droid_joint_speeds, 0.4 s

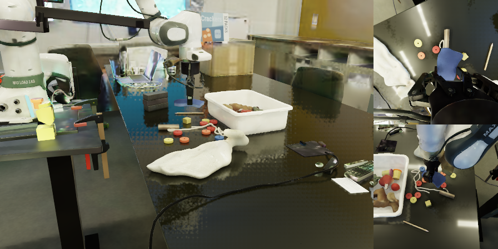R joints 2 33 1 -117 -1 150 23, 590 26 133, -1 0 -100, 34 94 0, 63. Camera 195 -1127 463, 30 90 -33, 95 -31 0

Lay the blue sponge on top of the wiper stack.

[0.31, 0.04, 0.13, 0.13, -0.14, -0.19, 0.00, 0.72]
